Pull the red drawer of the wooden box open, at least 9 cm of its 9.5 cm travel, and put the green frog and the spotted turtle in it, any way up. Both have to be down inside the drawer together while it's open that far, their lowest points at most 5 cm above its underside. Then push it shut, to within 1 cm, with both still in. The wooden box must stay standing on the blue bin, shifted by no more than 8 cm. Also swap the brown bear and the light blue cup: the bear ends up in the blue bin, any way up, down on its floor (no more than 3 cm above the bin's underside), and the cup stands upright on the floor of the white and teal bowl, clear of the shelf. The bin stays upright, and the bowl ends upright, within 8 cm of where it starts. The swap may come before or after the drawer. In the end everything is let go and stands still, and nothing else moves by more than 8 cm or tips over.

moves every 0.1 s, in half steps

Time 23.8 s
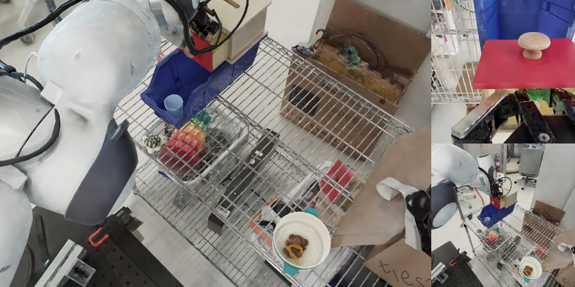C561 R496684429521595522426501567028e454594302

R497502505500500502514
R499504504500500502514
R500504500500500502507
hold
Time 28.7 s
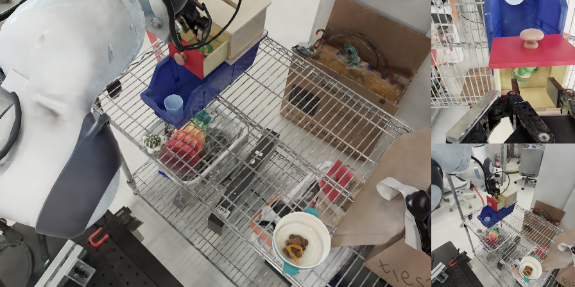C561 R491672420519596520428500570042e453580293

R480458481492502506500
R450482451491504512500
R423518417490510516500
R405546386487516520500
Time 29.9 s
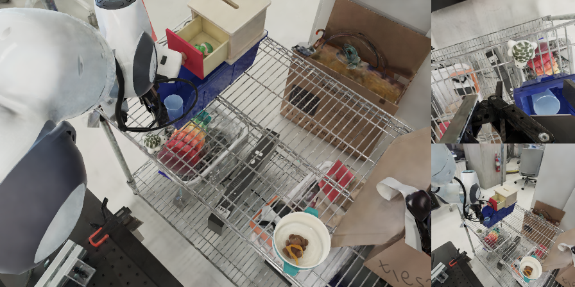C561 R465703380503600501447501584077e450569284

R472596477498512510500
R480584497499508506500
R488556516
R494532527
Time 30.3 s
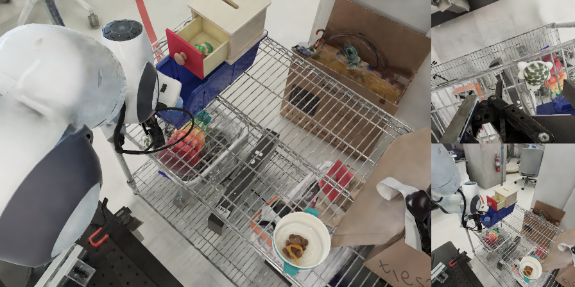C561 R463714375500600499451501587077e451572286

R497514532
R501504533
R503502533
R503504533
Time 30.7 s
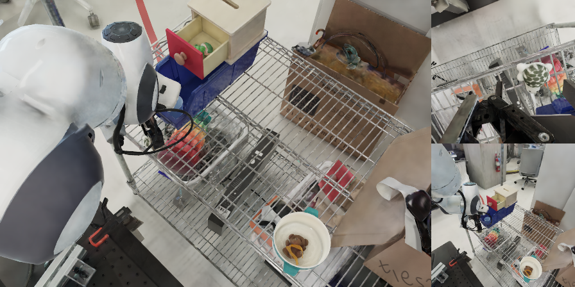C561 R462715376500600499451501587077e452573287

R502504529
R499508520
R500508510
R501506502
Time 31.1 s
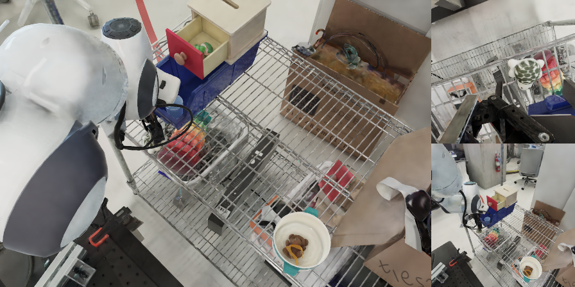C561 R462715379500600500450500587077e452574289

hold
R503498497
R501496496
R499494494
R499496494
R499496494
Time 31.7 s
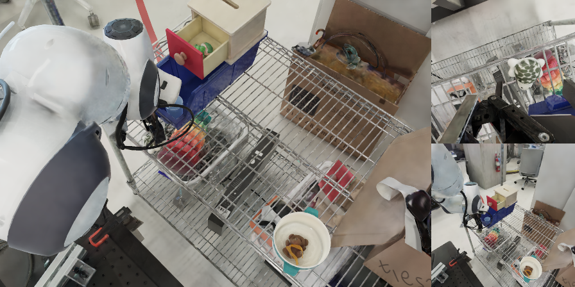C561 R462716379500600500451500587077e452575289

R499496496
R499494496
R499494498
R496528499
R496560501
R496580501
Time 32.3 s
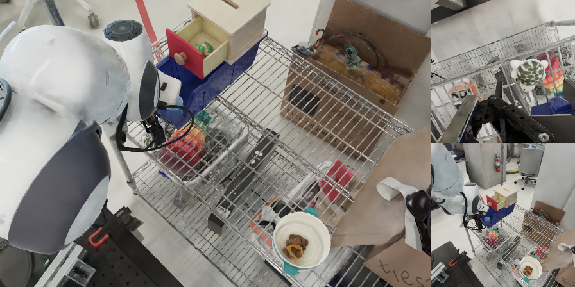C561 R462718378501600498450502587077e452576290

R494590507
R497582514
R500570518505500503500
R502550519506500501500
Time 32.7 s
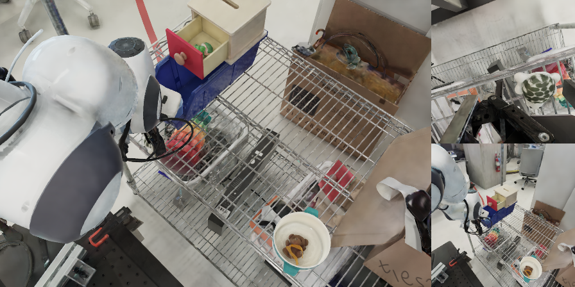C561 R462728377500600497450503586077e453581294

R502534519506500501500
R502522519506500501500
R500516516506500501500
R500514516
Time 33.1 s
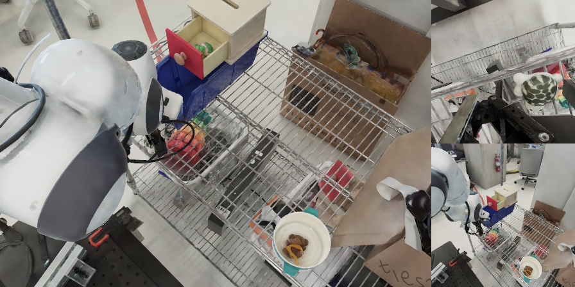C561 R462730377500600498450502586077e454583295

R499514514
R499514514506500501460
R498514510504500501460
R499510506502500500460
